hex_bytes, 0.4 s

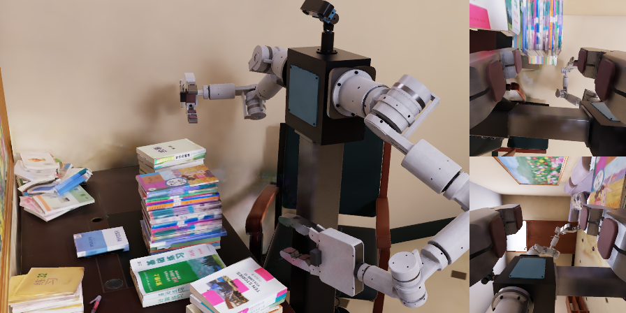R -162 558 2098, 14 1 -99, 1 100 1, 101. L 153 797 1484, -62 7 78, -4 -100 5, 101. Camera 1018, 0 34 94, 100 0 0

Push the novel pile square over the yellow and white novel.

done
